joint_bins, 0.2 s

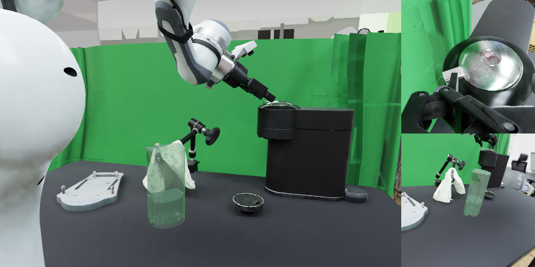R joints -5 30 3 -91 -71 131 -76, 777 -178 323, 41 -72 -55, -88 -48 -2, 83. Camera -127 -261 388, 92 33 -20, 33 -94 0

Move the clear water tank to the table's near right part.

124 111 135 111 146 129 112 254
